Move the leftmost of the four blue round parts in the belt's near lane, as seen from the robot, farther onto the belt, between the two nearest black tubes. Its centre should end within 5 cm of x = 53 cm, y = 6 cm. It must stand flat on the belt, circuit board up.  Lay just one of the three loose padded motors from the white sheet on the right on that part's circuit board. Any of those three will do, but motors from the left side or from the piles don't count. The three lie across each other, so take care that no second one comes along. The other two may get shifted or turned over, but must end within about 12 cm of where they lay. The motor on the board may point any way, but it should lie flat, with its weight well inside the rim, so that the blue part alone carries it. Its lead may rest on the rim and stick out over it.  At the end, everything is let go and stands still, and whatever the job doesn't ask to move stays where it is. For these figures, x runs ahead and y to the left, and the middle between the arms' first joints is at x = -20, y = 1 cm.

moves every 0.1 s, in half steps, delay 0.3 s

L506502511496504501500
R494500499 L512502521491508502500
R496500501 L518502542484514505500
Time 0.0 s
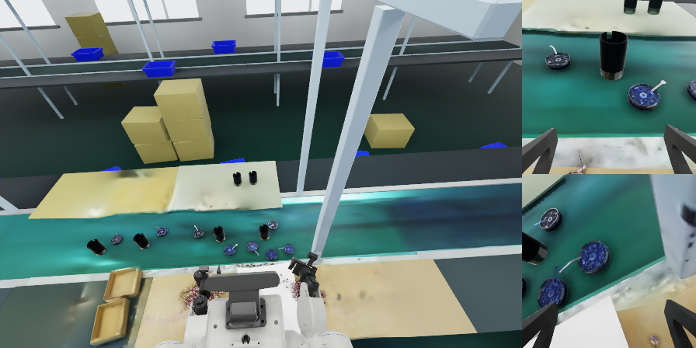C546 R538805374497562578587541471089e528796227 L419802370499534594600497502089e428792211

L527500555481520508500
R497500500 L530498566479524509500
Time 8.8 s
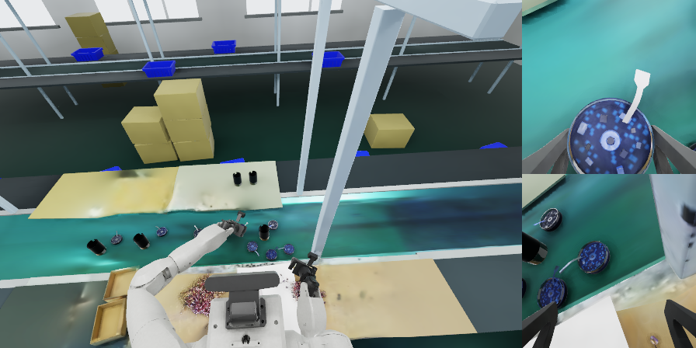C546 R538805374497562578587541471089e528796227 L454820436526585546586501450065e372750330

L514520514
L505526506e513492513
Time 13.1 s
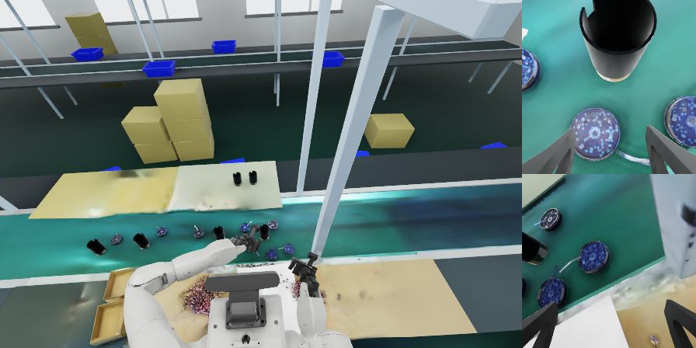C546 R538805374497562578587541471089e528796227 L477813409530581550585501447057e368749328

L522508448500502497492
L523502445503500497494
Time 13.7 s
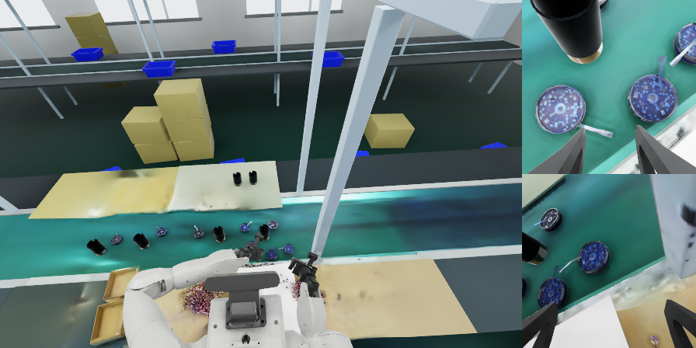C546 R538805374497562578587541471089e528796227 L483811394532578553585501447042e367753324

L537498429505502496492e509540470
L530500448e510536474
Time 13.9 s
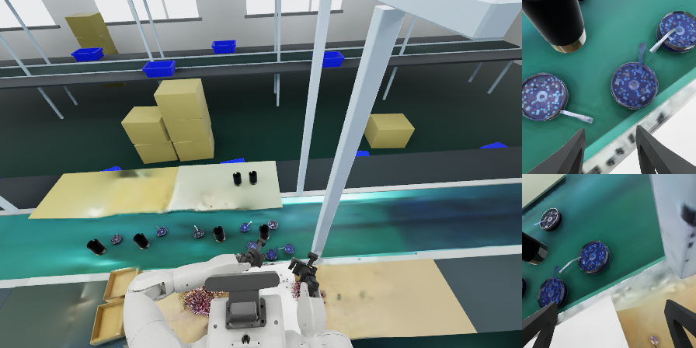C546 R538805374497562578587541471089e528796227 L485813388532579553585501447041e367754323

L526508443497502497489
L528504439502502499492
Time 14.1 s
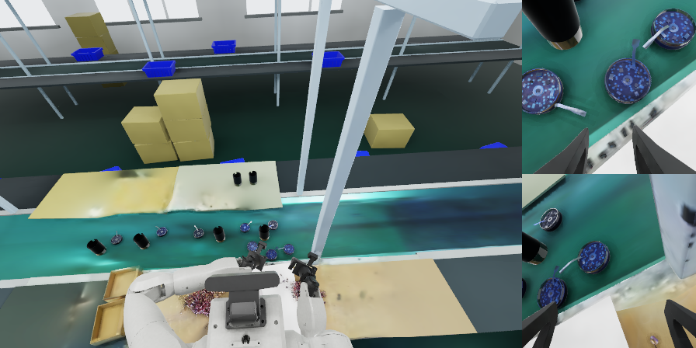C546 R538805374497562578587541471089e528796227 L487812384532577555585502447035e367756321

L534496434
L529498450502502496500e514532476
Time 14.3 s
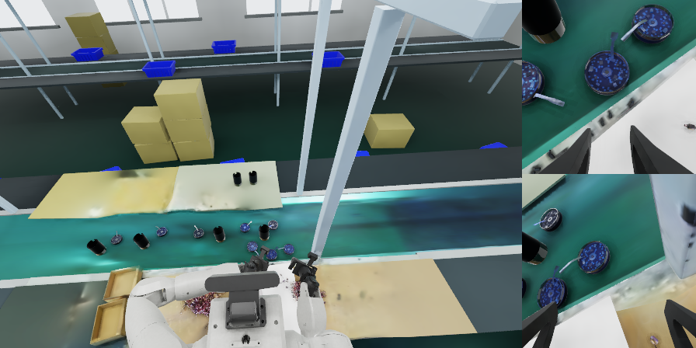C546 R538805374497562578587541471089e528796227 L491813378534577554584501446030e368760319

L530508448500502497494e516540469
L529514440500500500494
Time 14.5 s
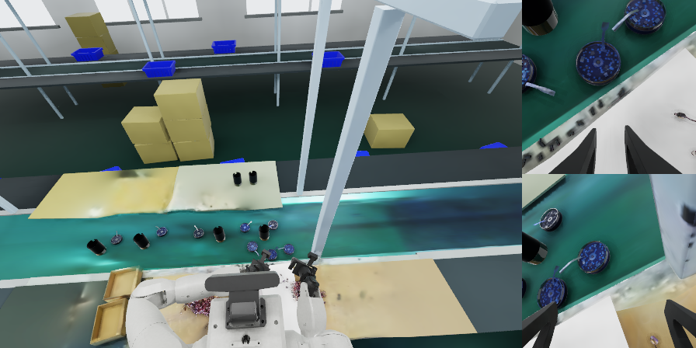C546 R538805374497562578587541471089e528796227 L492812373533576556584502446023e369762317

L532514435
L532506448
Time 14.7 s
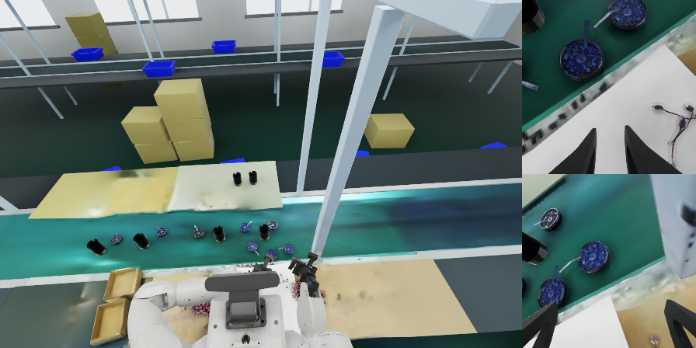C546 R538805374497562578587541471089e528796227 L496812368535575556584501446022e371765316

L524514460
L518524465496500501500e528558433
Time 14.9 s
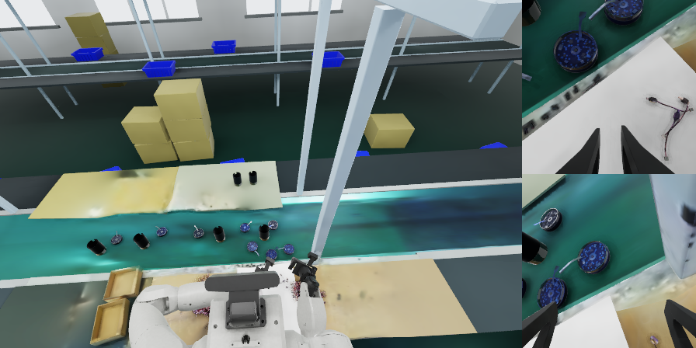C546 R538805374497562578587541471089e528796227 L497814363534575557585503447017e372769313

L517530463493502503500e529550438
L516524469494500502500
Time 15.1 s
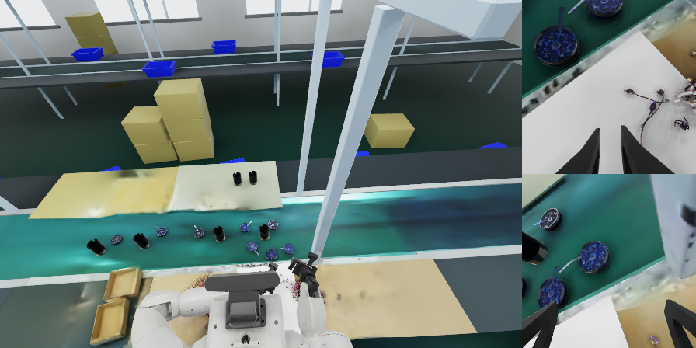C546 R538805374497562578587541471089e528796227 L501813359535575556584502445017e375774308

L515514480
L510512484497500500500e514516479
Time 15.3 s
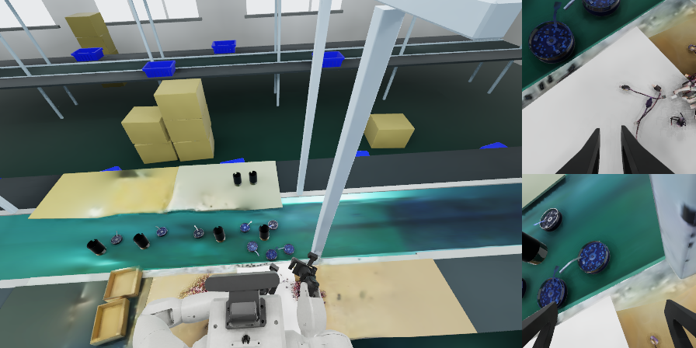C546 R538805374497562578587541471089e528796227 L501816356534576555584502445017e377779301

L507516487
L503512500
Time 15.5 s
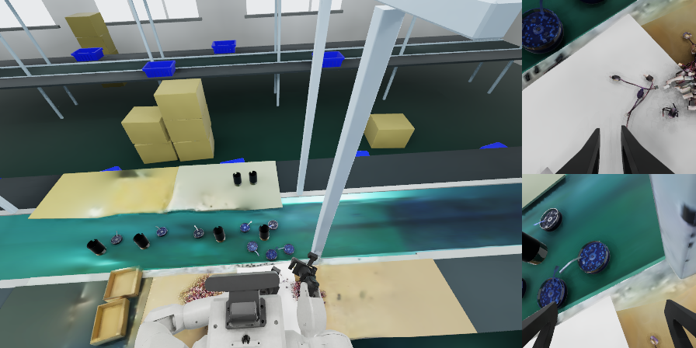C546 R538805374497562578587541471089e528796227 L503818354534577555584502445017e380783296

L503512503
L503514500
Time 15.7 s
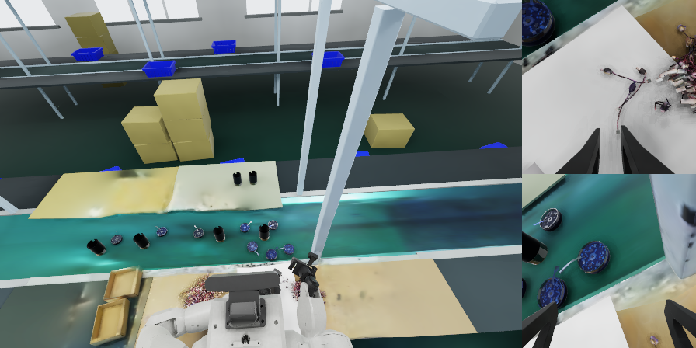C546 R538805374497562578587541471089e528796227 L504820352534578553584501445017e381785294

L504510499e509512480
L503504500e508512481
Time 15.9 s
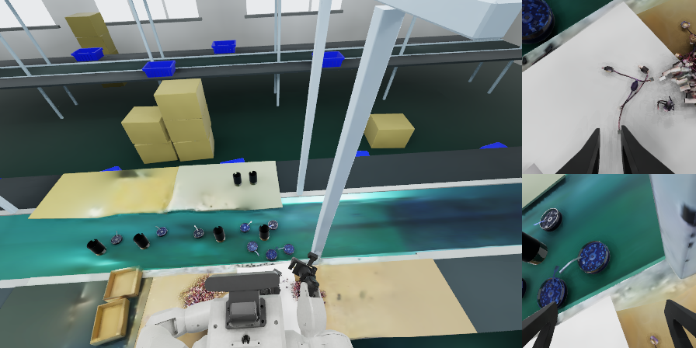C546 R538805374497562578587541471089e528796227 L503821352533578553584502445017e381785294

hold
L504506492
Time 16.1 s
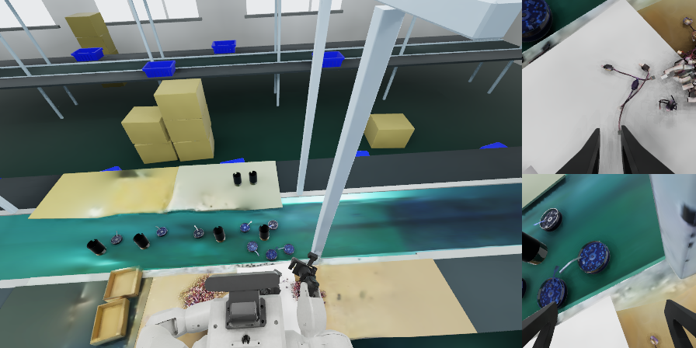C546 R538805374497562578587541471089e528796227 L504822352533578553583502445017e382785293

hold
hold
